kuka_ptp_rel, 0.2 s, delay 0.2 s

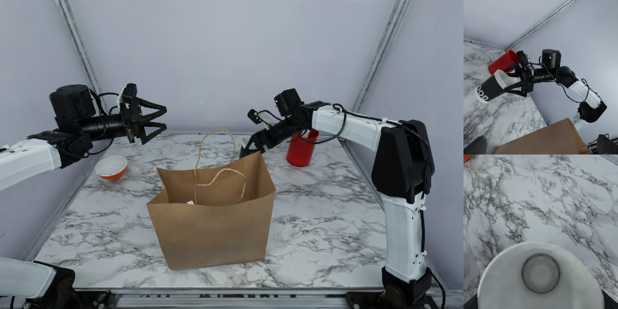R joints 28 119 106 -39 -24 -10, 446 -86 171, 30 63 -72, 76 -61 -21, 88. L joints -13 74 56 11 53 -53, 328 183 342, 40 -91 -6, -48 -26 83, 93. Camera -176 7 647, 77 -1 -64, 0 -100 2

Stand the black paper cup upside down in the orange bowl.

R: PTP_REL {A1 0.32, A2 -1.49, A3 -3.36, A4 7.14, A5 -1.45, A6 9.56}
R: GRIP(87.5)
L: PTP_REL {A1 -2.92, A2 3.01, A3 -0.72, A4 4.48, A5 -7.05, A6 -6.73}
L: GRIP(94.0)
